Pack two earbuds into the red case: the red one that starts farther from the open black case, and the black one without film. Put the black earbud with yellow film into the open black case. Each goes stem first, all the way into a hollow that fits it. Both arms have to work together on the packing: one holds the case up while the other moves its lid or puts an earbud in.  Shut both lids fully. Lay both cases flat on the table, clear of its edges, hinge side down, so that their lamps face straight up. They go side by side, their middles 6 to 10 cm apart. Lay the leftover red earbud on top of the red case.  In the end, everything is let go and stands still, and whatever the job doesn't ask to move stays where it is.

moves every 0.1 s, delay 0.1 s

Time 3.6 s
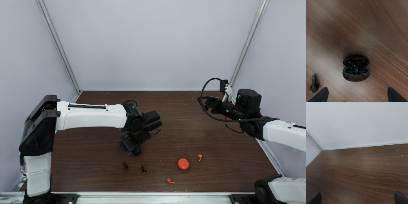C540 R564606382452523584584539537094 L482648346490596525576491564079

L501515502499499503500
L500512502499499502500
L501510503
L500511503499499502500
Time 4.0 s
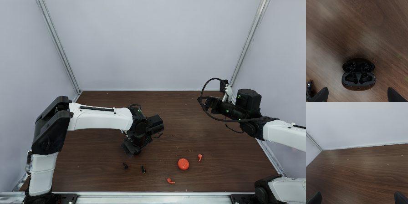C540 R564606382452523584584539537094 L482653346486596523576496564079

L501512503
L501511504499499502500
L500511504
L500508504
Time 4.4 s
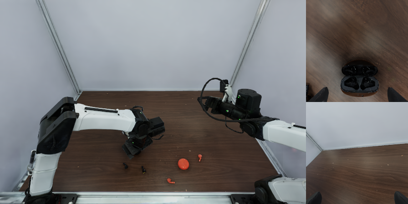C540 R564606382452523584584539537094 L482656346484596522577498564079

L499507503
L499507504500499501500
L499507504
L499506504
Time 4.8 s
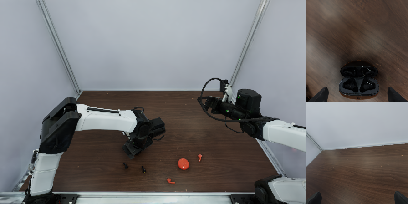C540 R564606382452523584584539537094 L482657346483596521577499564079

L499504504
L499502504
L499502504
L499502504
L499502504
L500502504
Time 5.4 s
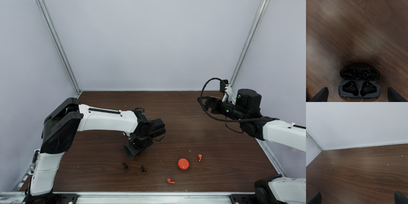C540 R564606382452523584584539537094 L482658346482596521576500565079

L500502503
hold
hold
hold
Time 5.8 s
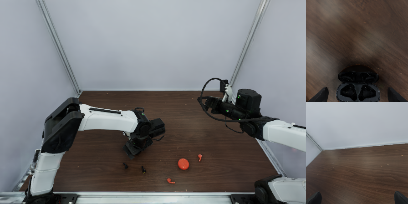C540 R564606382452523584584539537094 L482659347482596521576500565079

hold
hold
L500499500500500500495
L500499500500500500495
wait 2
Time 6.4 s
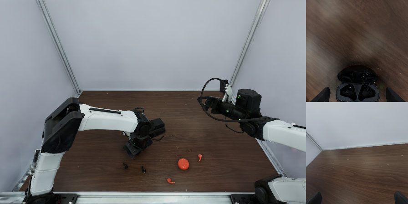C540 R564606382452523584584539537094 L482659347482596521576500565075

hold
hold
L499499500500500500484
L499499500500500500484
L499499500500500500489
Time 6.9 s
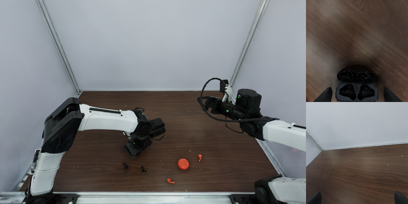C540 R564606382452523584584539537094 L482659347482596521576500565064

hold
hold
hold
L499499500500500500484
L499500499500500500484
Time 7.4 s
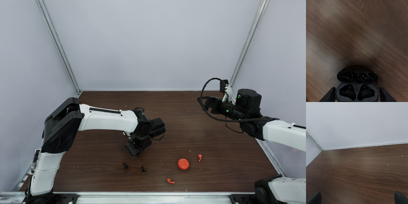C540 R564606382452523584584539537094 L482659347482596521576500565056

L499500499500500500489
L499500499500500500493
L499500499500500500493
L500500499500500500493
L499500499500500500489
hold
